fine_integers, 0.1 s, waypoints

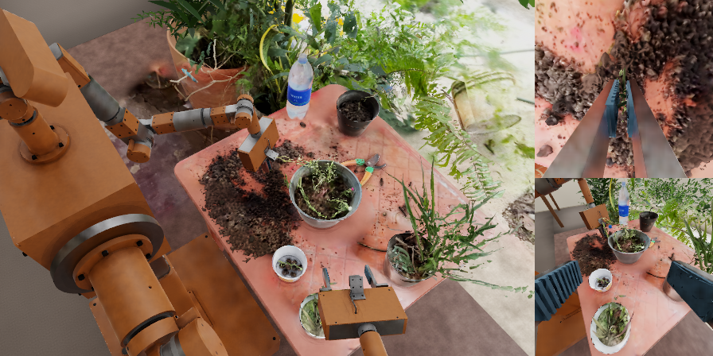R 386 -343 297, 44 75 -50, 86 -50 0, 88. L 494 129 60, 11 -22 -97, -90 -43 0, 7. Camera 67 -482 1189, 30 43 -85, 82 -57 0
38611,-34269,29651,-20476,-11792,-11807,8800,49387,12890,6025,25350,-15953,3192,685

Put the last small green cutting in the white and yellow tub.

38580,-34290,29579,-20383,-11799,-11874,8800,49389,12982,6283,25431,-15787,3195,415
